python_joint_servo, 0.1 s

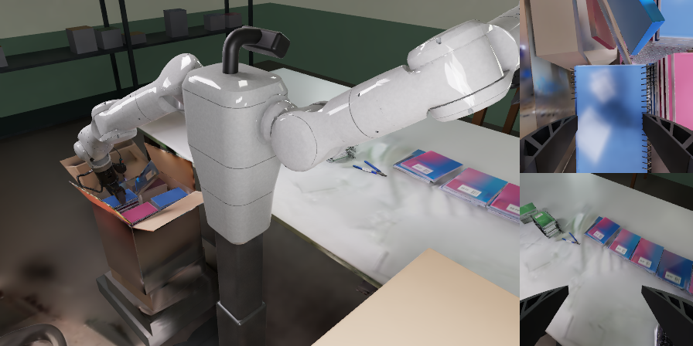R joints 88 -37 -85 -86 88 47 50, 459 -369 449, 50 31 -81, 52 -85 0, 89. L joints -42 44 54 -35 -13 -2 -56, -87 679 -115, 19 0 -98, 3 -100 0, 81. Camera -534 -645 779, 58 63 -52, 74 -68 0
right.servo_j([1.532, -0.644, -1.482, -1.509, 1.529, 0.823, 0.865])
right.gripper.move(0.089)
left.servo_j([-0.739, 0.774, 0.945, -0.607, -0.221, -0.032, -0.969])
left.gripper.move(0.081)

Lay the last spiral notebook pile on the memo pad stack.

right.gripper.move(0.090)
left.servo_j([-0.789, 0.765, 0.973, -0.552, -0.206, -0.056, -0.965])
left.gripper.move(0.040)
